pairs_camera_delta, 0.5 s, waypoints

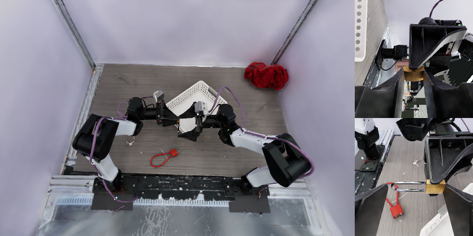R 13 34 824, -100 2 -1, -2 -87 49, 89. L -3 6 849, 100 -4 4, 2 -50 -87, 30. Camera 933, 1 -48 -88

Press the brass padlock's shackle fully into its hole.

R: position x=-2 y=-2 z=-1 rotation rx=+0.6 ry=+0.7 rz=+1.3 grip=+1 | L: position x=+0 y=+0 z=+0 grip=-30
